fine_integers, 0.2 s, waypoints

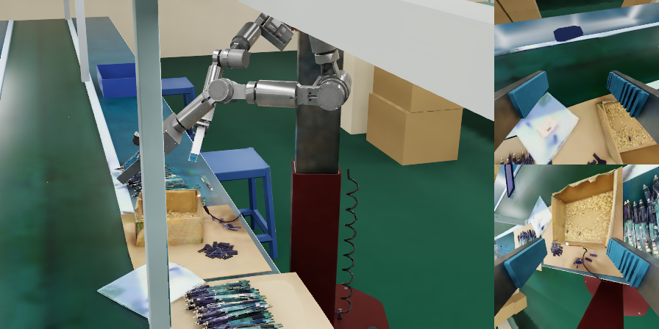R 328 58 188, 20 58 -79, 18 -82 -55, 74. L 458 365 250, 74 -1 -67, 0 -100 2, 74. Base. Camera 131 1939 845, 2 -94 -34, -100 -3 0
32772,5821,18845,-25112,-1512,-3326,7400,45809,36451,24982,28569,125,12754,7400,0,0,0

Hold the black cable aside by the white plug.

29891,6768,16547,-25445,-1077,-2254,7400,45817,36460,25009,28572,132,12750,7400,-10,-3,1
